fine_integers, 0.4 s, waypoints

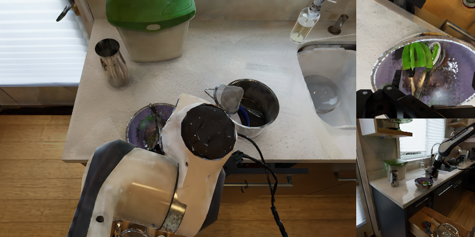R 587 -1 118, 30 17 -94, -48 88 0, 87. Camera 377 -19 684, 46 -1 -89, -1 -100 0
58722,-148,11822,-6878,27128,1247,8743

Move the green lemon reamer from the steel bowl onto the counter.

62360,-190,7481,-6902,27100,1200,8743
